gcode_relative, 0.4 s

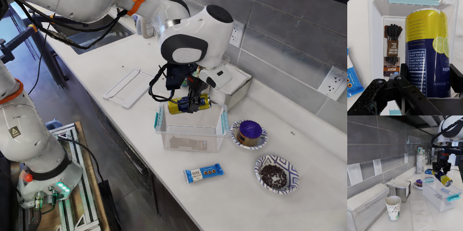R 502 -58 199, -7 16 -98, 47 88 11, 58. Camera 213 -518 758, 29 59 -75, 90 -44 0

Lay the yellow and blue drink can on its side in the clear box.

G91 G1 X-0.1 Y-1.1 Z0.7 A0.0 B-0.4 C0.0 S18.1
